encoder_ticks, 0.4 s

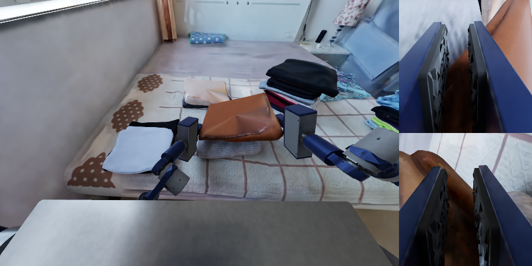R joints -40 46 44 -152 13 111 137, 508 -331 179, 91 -8 -40, -40 -27 -87, 11. L joints -80 -117 155 -111 52 65 -117, 534 -12 90, 84 -39 -37, 38 -6 92, 9. Torso joints 139. Base. Camera 116 0 539, 65 -1 -76, 0 -100 2
1590,2569,2548,314,2197,3313,3607,11,1139,718,3810,784,2634,2784,714,9,139,0,0,2048

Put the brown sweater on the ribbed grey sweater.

1582,2561,2463,313,2129,3291,3649,10,1183,723,3804,789,2655,2736,716,9,139,0,0,2048
